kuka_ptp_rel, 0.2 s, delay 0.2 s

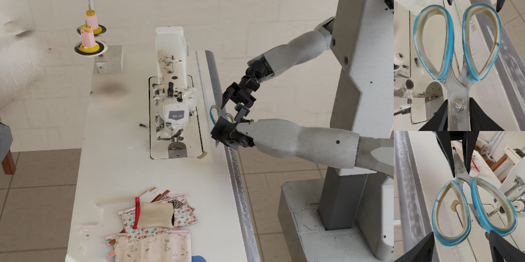R joints 7 -25 26 103 19 5 25, 490 -9 99, 58 77 -27, 75 -38 55, 57. L joints 15 41 -35 -94 -15 -15 50, 547 109 100, 22 -76 -61, -79 23 -57, 22. Torso joints -240. Base. Camera 760 1349 1129, -9 -77 -63, -99 11 0

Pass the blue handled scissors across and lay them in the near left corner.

R: PTP_REL {A1 1.14, A2 1.99, A3 -1.88, A4 -1.63, A5 -5.64, A6 0.49, A7 -0.29}
R: GRIP(58.3)
L: PTP_REL {A1 0.00, A2 0.91, A3 0.94, A4 1.30, A5 1.72, A6 -1.51, A7 0.67}
L: GRIP(6.9)
